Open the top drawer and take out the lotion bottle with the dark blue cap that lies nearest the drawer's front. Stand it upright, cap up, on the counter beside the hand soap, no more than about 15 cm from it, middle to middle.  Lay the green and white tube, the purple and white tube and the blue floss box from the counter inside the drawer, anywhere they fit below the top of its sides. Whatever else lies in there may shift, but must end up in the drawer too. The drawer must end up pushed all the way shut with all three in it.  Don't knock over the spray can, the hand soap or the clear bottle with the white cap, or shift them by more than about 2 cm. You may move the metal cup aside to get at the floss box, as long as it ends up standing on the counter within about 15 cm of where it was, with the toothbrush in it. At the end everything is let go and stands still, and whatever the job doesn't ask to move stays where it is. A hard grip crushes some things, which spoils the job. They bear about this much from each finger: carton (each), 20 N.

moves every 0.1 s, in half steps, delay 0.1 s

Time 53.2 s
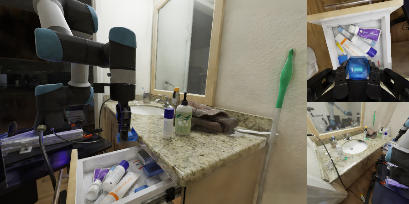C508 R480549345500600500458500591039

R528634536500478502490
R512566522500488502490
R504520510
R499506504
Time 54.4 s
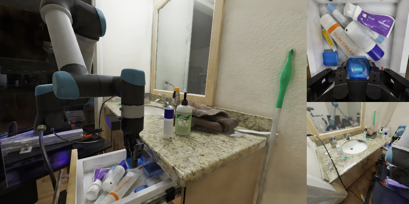C508 R484566350499600500449500586039

R511530506
R513528506
R509520503
R509516503
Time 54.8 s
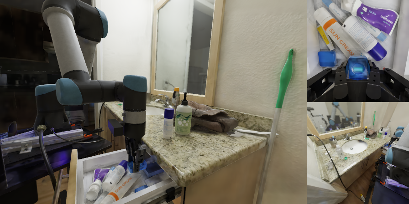C508 R485572351499600500449499586039

R509516503
R507514503
R504508501
R502502500500500498514
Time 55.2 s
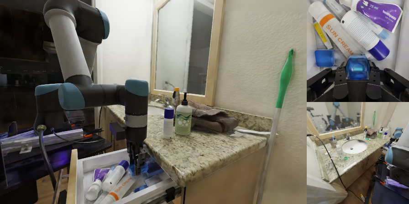C508 R486574352499600500449500586039

R502502500500500498512
R502500500500500500512
R502500498500500500510
hold
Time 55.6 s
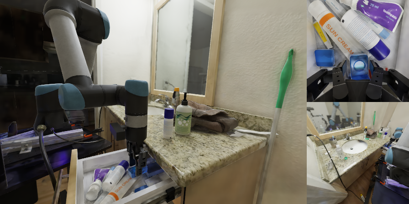C508 R487574352499600500449500586051

hold
hold
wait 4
R482456489
R464410480
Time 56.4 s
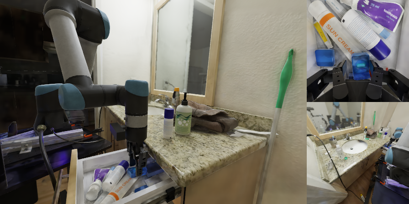C508 R486573351499600500449500586051

R455380497500498500487
R459384523500494500487
R468398562500490500487
R472406586500486498500
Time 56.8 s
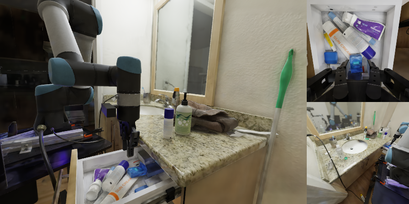C508 R478553354499600501447499585038

R475414604500484498500
R475414604500484498500
R477416605498484500500
R477416605498484500500
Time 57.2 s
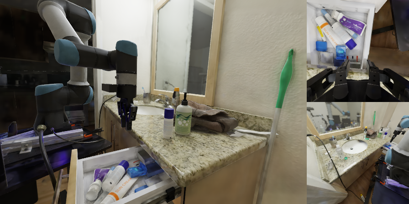C508 R474538372499600501439499579038

R475416606500482500500
R473414604500484498500
R483446568500490498500
R493476532
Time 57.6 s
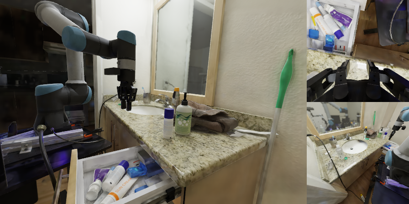C508 R470525388500600500432499573038

hold
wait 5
R515498508500496500500
R556500531500490500500
R611504571500480500500
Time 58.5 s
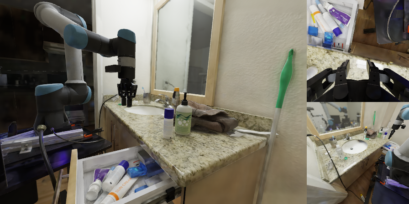C508 R473523392500600500430500571038

R655516616500472500500
R674528658500466500500
R669544689500466500500
R647552701500468500500
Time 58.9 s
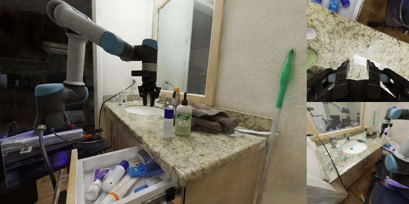C508 R502527418500600500417500556038

R611552682500474500500
R568538627500482502500
R528520560500492502500
R509506515
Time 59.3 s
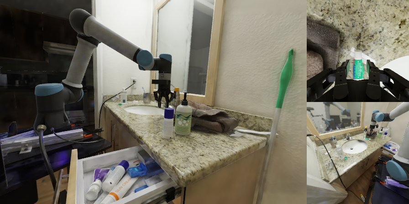C508 R517534444499600500411499545038

R502502500
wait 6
R500514500
R500526500
R500534500
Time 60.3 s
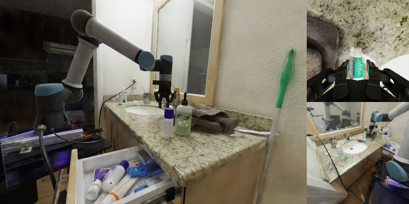C508 R517536444499600500411499545038

R500534500
R498534500
R498536500
R498534500
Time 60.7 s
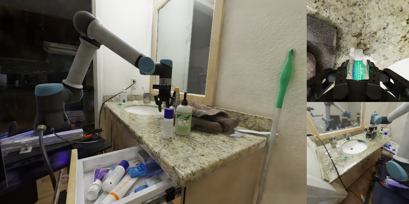C508 R517542444499600500411499545038

R498526500
R498522500
R498522500
R498522500
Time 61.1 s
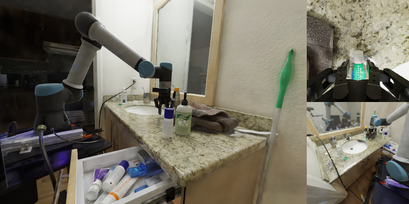C508 R517546444499600500411499545038

R498516500
R498508500500500500463
R498504500500500500463
R498502500500500500463
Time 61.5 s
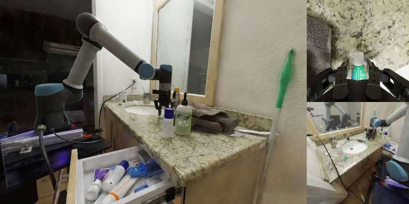C508 R517548444499600500411499545023

R498502500500500500477
R498502500500500500482
R498502500500500500482
R498502500500500500482
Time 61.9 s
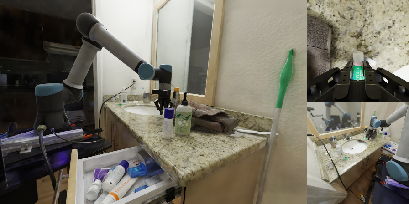C508 R517548444500600500411500545018

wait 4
R495454495
R492406487
R480384455500492500490
R469398426500488498490
R462412405500484498490
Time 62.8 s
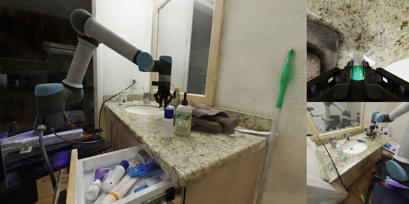C508 R514532437499600500409499541017

R460414405500484498490
R460414403500482500490
R457414402500484500490
R457414402500484500490
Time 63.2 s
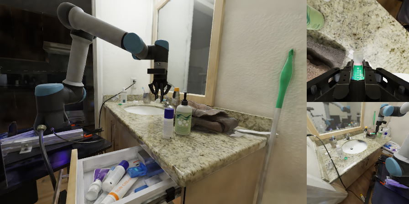C508 R507519422499600500406499533017

R457414402500484498490
R459412401500484498490
R459412401498484498490
R460412403498484498490
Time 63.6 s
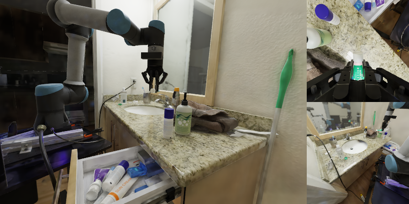C508 R499503402499600500402499522017

R458412404500484498490
R473442438500490498490
R489470471
R500494498
